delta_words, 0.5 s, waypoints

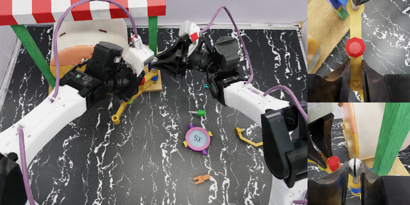R 9 644 454, -98 -3 19, 19 1 98, 19. L -56 701 397, 52 70 50, 70 0 -72, 16. Camera 853, 0 90 44, 100 0 0

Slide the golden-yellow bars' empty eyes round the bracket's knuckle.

R down 22 ccw 1 close 19 L right 0 close 16
